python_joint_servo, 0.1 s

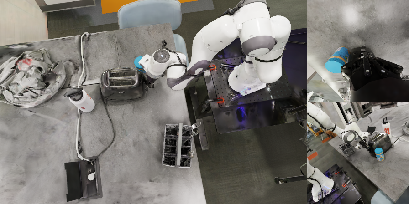R joints -1 15 -6 -137 1 163 -1, 545 -67 108, 18 -4 -98, 13 99 -1, 0. Camera 602 407 1423, -5 -26 -97, -98 17 0
arm.servo_j([-0.013, 0.267, -0.100, -2.397, 0.023, 2.853, -0.022])
arm.gripper.move(0.000)

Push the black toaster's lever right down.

arm.servo_j([0.014, 0.165, -0.117, -2.452, -0.006, 2.808, 0.024])
arm.gripper.move(0.040)
